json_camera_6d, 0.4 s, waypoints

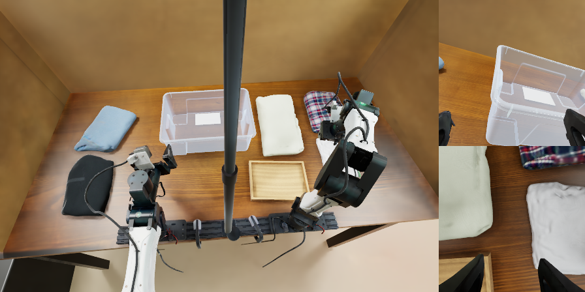R 408 -37 865, 2 19 98, 99 11 -5, 43. L -224 17 813, 0 -79 61, 94 -20 -26, 94. Camera 874, -1 -54 -84
{"right": {"position": [0.408, -0.037, 0.865], "rotation": [0.120, -0.975, 0.187, 0.993, 0.113, -0.045], "gripper": 0.043}, "left": {"position": [-0.224, 0.017, 0.813], "rotation": [-0.330, -0.574, -0.749, 0.944, -0.200, -0.263], "gripper": 0.094}}

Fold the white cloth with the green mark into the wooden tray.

{"right": {"position": [0.448, -0.049, 0.872], "rotation": [0.132, -0.918, 0.374, 0.988, 0.090, -0.129], "gripper": 0.042}, "left": {"position": [-0.224, 0.017, 0.813], "rotation": [-0.330, -0.574, -0.750, 0.944, -0.200, -0.263], "gripper": 0.094}}
